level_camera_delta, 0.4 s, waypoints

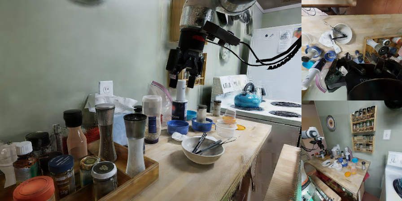R 96 62 512, -16 99 5, -72 -9 -69, 84. Camera 317, 0 19 98, 100 -1 0

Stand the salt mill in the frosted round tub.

R364545412496492481500
